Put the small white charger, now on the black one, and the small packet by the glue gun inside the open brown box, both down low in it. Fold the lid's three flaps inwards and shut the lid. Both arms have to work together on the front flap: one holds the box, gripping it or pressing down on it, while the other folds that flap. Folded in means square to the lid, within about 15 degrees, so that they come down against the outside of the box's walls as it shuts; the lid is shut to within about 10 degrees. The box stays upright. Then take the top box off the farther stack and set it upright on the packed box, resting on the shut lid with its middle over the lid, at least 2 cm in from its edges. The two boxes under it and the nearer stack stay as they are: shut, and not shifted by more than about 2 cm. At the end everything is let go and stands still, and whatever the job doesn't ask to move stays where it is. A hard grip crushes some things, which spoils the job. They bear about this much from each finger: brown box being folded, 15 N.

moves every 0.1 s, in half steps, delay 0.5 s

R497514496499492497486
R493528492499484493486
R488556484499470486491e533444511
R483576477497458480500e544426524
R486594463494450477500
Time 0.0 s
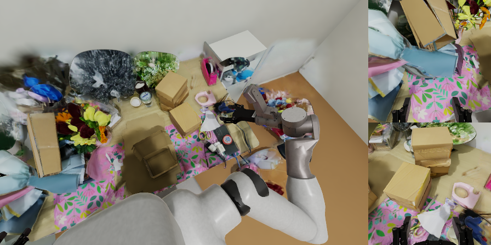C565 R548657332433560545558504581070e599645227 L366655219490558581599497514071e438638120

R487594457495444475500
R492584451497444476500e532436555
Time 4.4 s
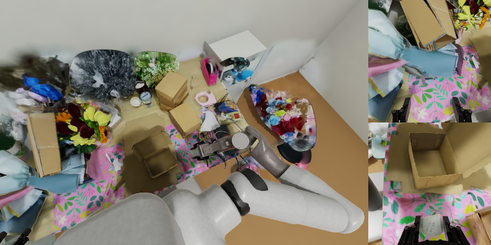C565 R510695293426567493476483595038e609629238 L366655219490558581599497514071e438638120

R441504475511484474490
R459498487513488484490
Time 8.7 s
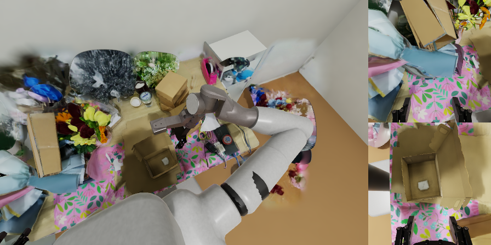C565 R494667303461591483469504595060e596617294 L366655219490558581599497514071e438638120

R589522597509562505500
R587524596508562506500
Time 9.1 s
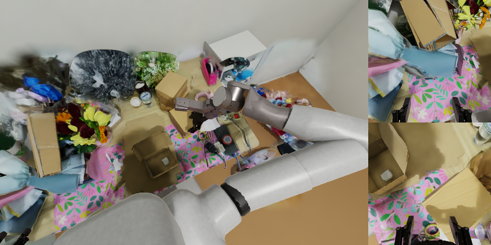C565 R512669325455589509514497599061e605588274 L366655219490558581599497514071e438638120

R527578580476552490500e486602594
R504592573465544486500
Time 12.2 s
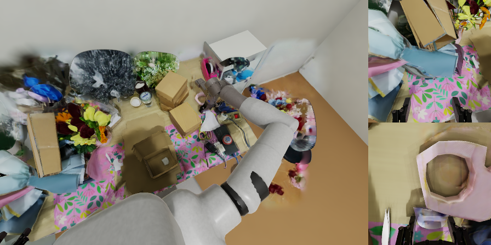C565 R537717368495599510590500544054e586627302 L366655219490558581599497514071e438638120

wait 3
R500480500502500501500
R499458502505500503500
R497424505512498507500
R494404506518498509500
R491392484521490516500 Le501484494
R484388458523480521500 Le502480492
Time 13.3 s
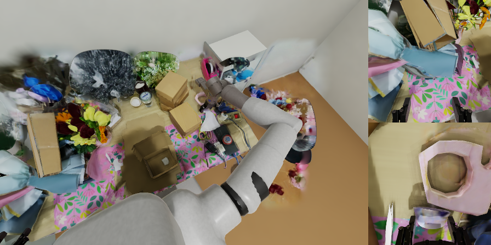C565 R536712367494599512590501544054e589625300 L366655219490558581599497514071e438638120

R470416407516458522500 L511504513504506500460
R457438398511450517500 L525510525507510499460
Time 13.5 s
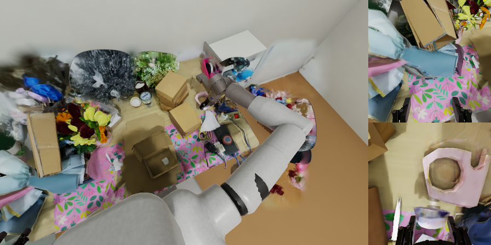C565 R535702366488598518589502546054e594619296 L366655219490558581599497514071e438638120

R440466391502446513500 L552522546514518496460
R432484389497442510500e498474487 L571528563520526497461
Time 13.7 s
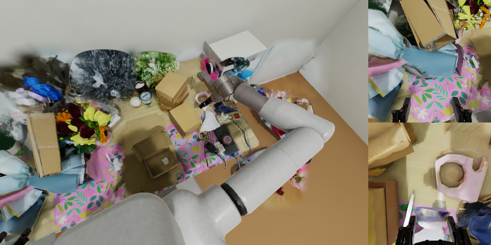C565 R532691361477594524584506554054e600610289 L366656219490558581599497514071e438636119

R426494388497440510500e494488508 L585536575522532496473e494508503
R429500387496438507500 L593538581523534494490e481508506
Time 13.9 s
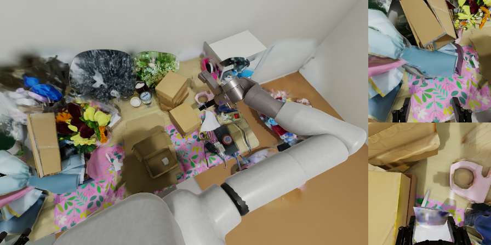C565 R529681353465590527575510566054e605600279 L367656219491558581599498513064e438636120

R422500388495438509500 L599538582519534494500
R420498391495438509500 L600536580516532495500
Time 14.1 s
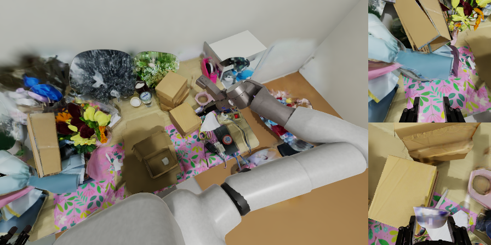C565 R523675341455587521560512579054e607594273 L370657222495555583600497508033e438637120

R415510396501442507500 L604534578514530496500
R407522403504446509500 L604532576510528494500
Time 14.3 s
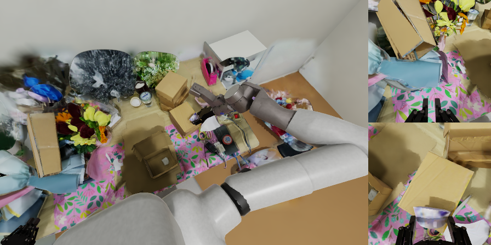C565 R515674330448585509541515590054e607592272 L377660229504549587600496497005e438639121

R400538411508452506500 L608530574507528495500
R396550422515460506500 L609528572505528496500
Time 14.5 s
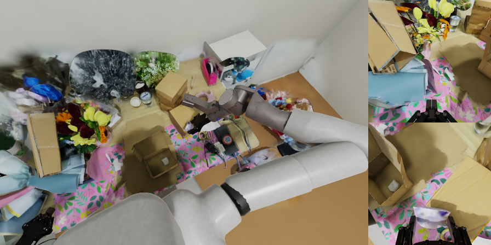C565 R508675318445584495519518597054e606594275 L387664238516542589599496485000e436640121

R396552431517466507500 L606526568505526496500
R404554438515470506500e409630542 L599524564505524496500
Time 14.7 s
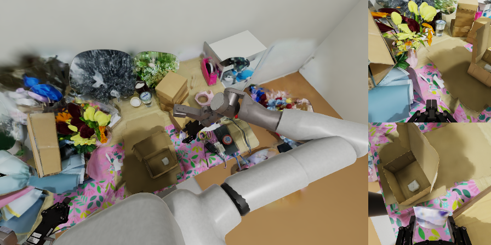C565 R500675307446582483497518598053e604599281 L397668246526537589596496474000e432642123

R428540457511480506500e429594523 L572518548503518495500
R450526466504488505500 L547510532502512496500
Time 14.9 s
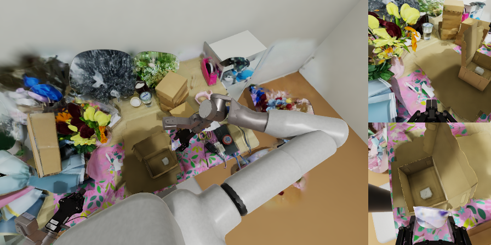C565 R491679298449582475478515596053e600609289 L407672254535535587593496464000e426644125

R478514490504494500500 L521506516
R492500498 L506500506
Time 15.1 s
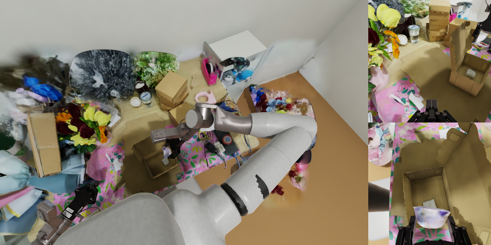C565 R481685291451583474465508593053e593623296 L418675261543533584589496455000e419646129

R497498505
R498498504
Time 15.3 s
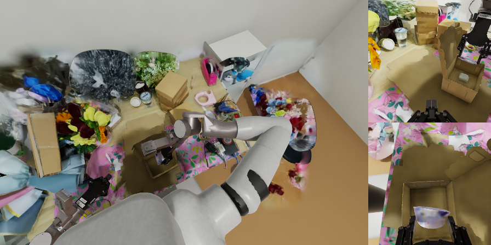C565 R472690286452584474456502590053e585634300 L427678267551532580585496448000e413649133

R498498504
R500498504
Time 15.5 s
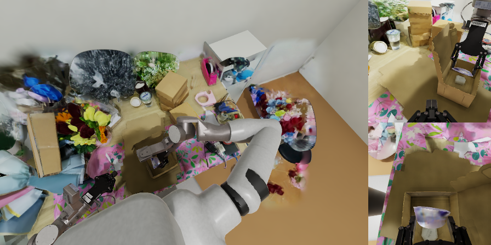C565 R468693283453584474453501588053e581639301 L431679269554531578583495445000e411651136

hold
hold
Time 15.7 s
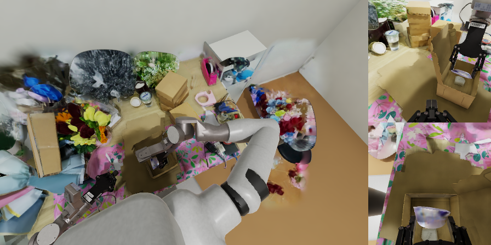C565 R468693282453584474452500588053e580639302 L432679270554531578583496444000e410652137

hold
hold
hold
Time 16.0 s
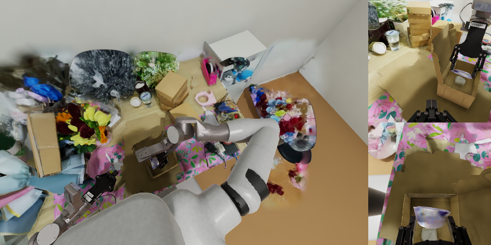C565 R468693283453584474452500588053e580639302 L431679270554531578583496445000e410652137

hold
R495520497
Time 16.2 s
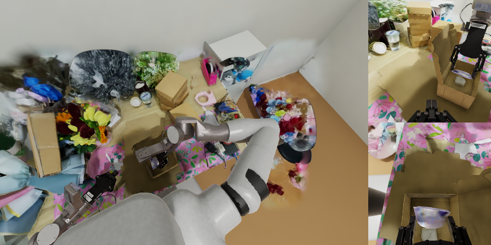C565 R468693283453584474452500588053e580639302 L431679270554531578583495445000e410652137

R489540494
R491556486
R493560487
R498562490
R499560493
R501554494
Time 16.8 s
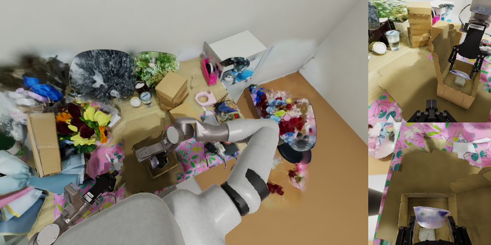C565 R467695283452584475452499588053e579640302 L431679270554531579583495445000e411652137

R501546494
R501526494499502497514
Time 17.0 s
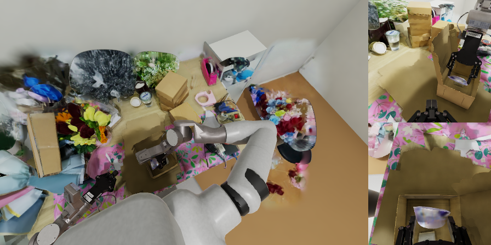C565 R466701283452584475452499588053e578642301 L431679270554531579583495445000e411652137

R501510494
R498502495
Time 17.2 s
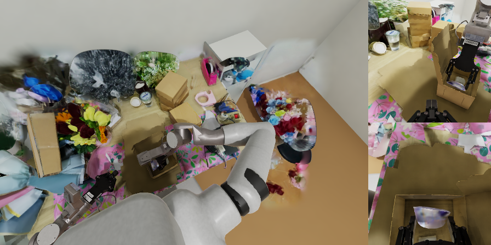C565 R466707283452584475452499588053e578644300 L431679270554531579583495445000e411652137

R498502495499498502495
R500500496499498502495
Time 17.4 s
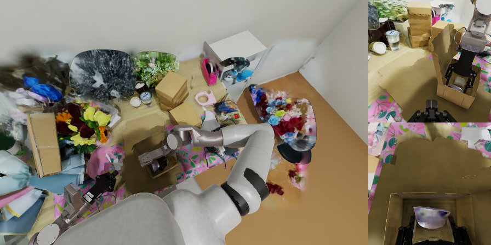C565 R466712282452584475452499588053e577645299 L431679270554531579583495445000e411652137

hold
hold
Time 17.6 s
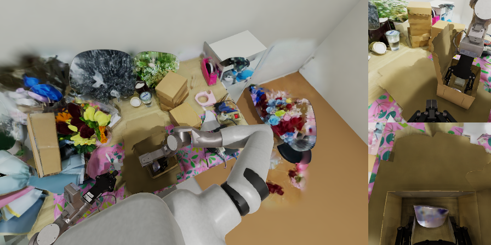C565 R466714282453585475453500588059e577646299 L431679270554531579583495445000e411652137

hold
hold
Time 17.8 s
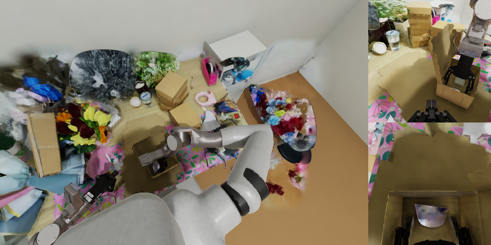C565 R466714282453585475453500588062e577646299 L431679270554531579583495445000e411652137

hold
hold
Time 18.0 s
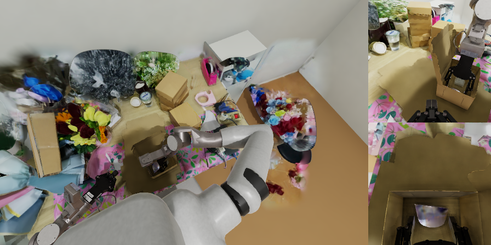C565 R466714282453584475453500588058e577646299 L431679270554531579583495445000e411652137

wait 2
R500480500 L511506513
R501458498 L522512527
R501434507501500503460 L542518552500504500500
R506424510500500504460 L556522573
R533418527500502509460 L556514566
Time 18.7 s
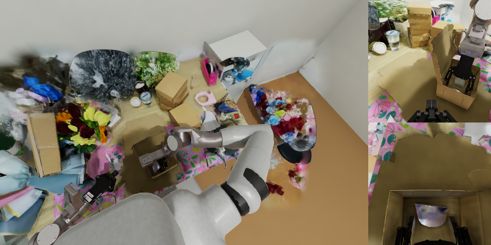C565 R466714282453584475453500588058e577646299 L431679270554531579583495445000e410652137

R561416539499502511475 L550506551501504498500
R591438560499508511489 L542502536
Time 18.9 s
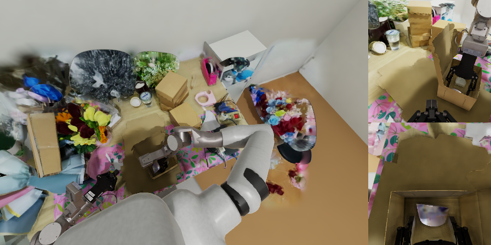C565 R466712281453585474452501588058e578645299 L433680271553531579583495445000e410653138

R603456571499512511500 L538496527
R590478591499510506500e556380455 L534496521
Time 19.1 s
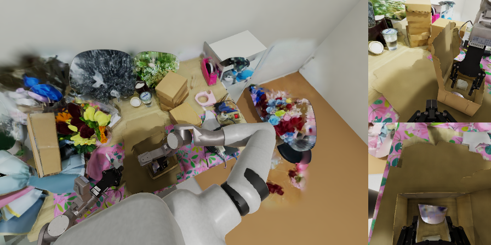C565 R467705281453584473452501588035e579643300 L437683277554532578583495445000e410658143

R564486605496508507500 L532494517
R528490596496504507500 L519494510
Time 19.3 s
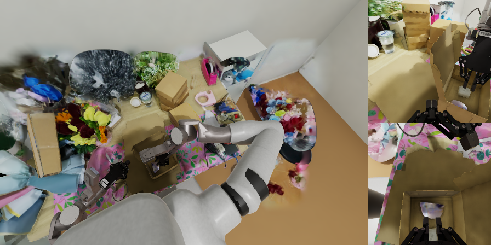C565 R471696283449581471452501588006e585636299 L442685283555532577583495444000e410663149

R505496584497502505500 L509494505
R475492539499500506500 L490496490
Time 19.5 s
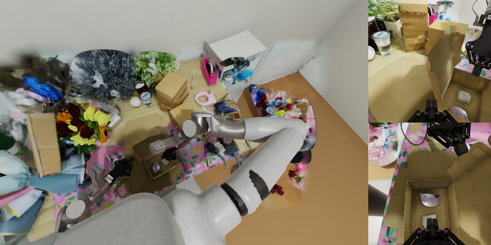C565 R479689288444577471454500589000e594623294 L446685286555532577582495443000e411666153

R466494504 L474496477
R466494484 L493506467500502500500
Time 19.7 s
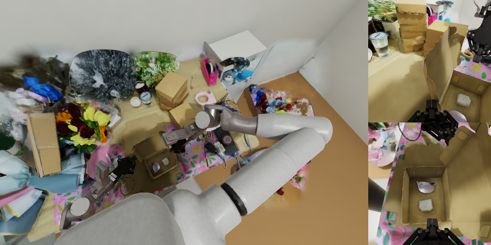C565 R487686297441575471456500590000e600612290 L449685288555532577582494443000e412667155

R467494480e492532502 L521512466503504499500
R481496490e496524500 L556522459503506495500
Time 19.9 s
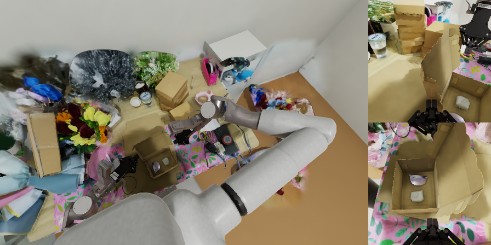C565 R490686305439573470456501590000e600612290 L450685289555532577582494443000e412668155

R493500492 L575532456503508495500
R516498504 L566536470501508494500
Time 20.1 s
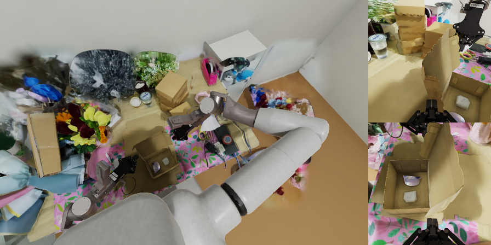C565 R488685308438573470457501590000e598615292 L449684287556531577582494443000e412667154

R531492510 L544536485500504496500
R515468510500502504500 L524536497
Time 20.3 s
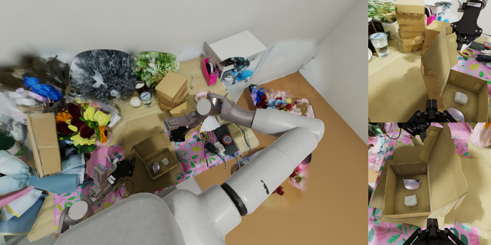C565 R484685307438573470457500590000e597618293 L448685284556531577582495442000e412665151

R489446508499502506500 L517534502
R462412503497502510500 L507526504
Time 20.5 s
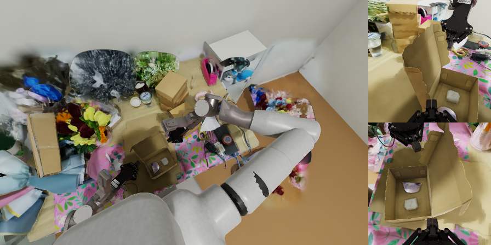C565 R483685305438572470456500590000e597619293 L454688280558529576580495441000e414664148

R447390501497502514500 L503518504
R429412505500500513500 L501508503
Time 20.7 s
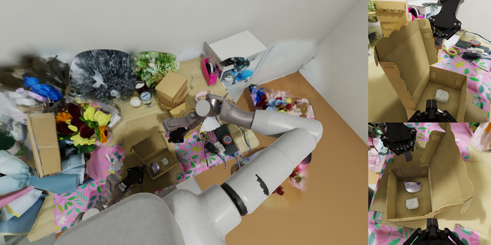C565 R486684306437572469456500590000e598616292 L461692277560528575579494439000e417664146

R416444509499500511500
R421468508497498510500e435600538
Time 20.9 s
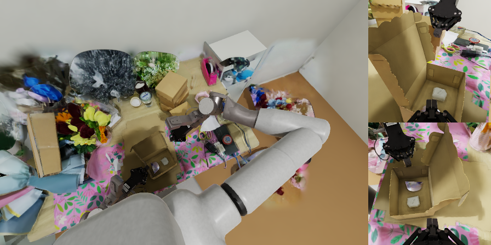C565 R486680306436570469457501590000e599614291 L462695277561528575579494438000e418665146

R435484506498498508500e441576530
R464492504
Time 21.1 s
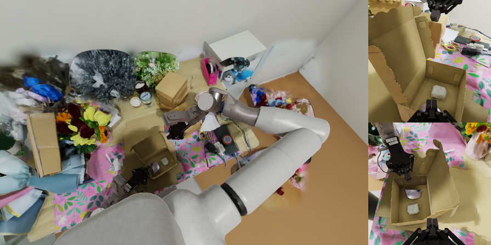C565 R482671306434568468458501591000e598616292 L462698277561528575579493439000e418665147

R487496502
R498498504
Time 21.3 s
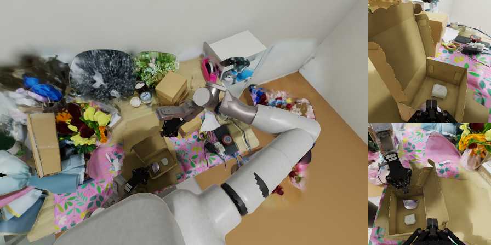C565 R475664306432566468458501591000e595622295 L462698277561528575579493439000e419666147

hold
hold
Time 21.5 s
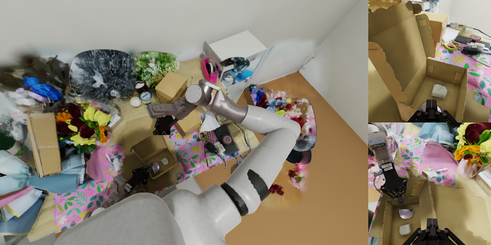C565 R468662307430564467457500590000e589631298 L462698278561527575579494439000e419666147

hold
L500504500
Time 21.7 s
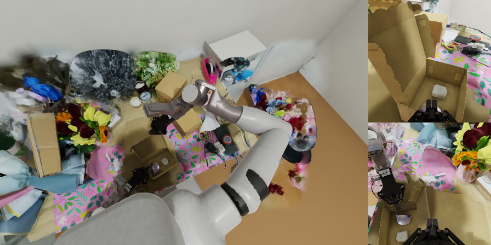C565 R465661307429562466457500590000e586634299 L462698278561527575579494439000e419666147

hold
hold
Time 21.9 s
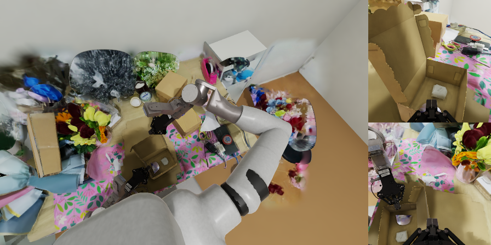C565 R465661307429562466457500590000e586634300 L462698278561527575579494438000e419666147

hold
L501506498
L501506498
L500506500
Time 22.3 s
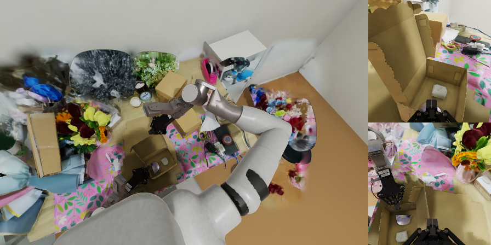C565 R465661307429562466457500590000e586634300 L463699278561527575579494438000e419666147

L500506500
L501506498
L499506497
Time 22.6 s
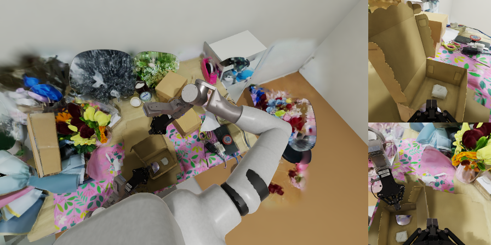C565 R465661307429562466457500590000e586634300 L463699278561527575579494438000e419666147

L499506497
L499506497
